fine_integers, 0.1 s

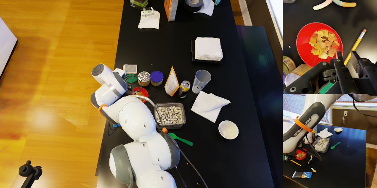R 653 369 101, 17 -29 -94, -50 80 -33, 21. Camera 183 132 1138, 44 13 -89, 29 -96 0
65346,36915,10110,-8295,28978,-4995,2069

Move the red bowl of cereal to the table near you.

65681,36823,9318,-8270,28986,-4962,2132
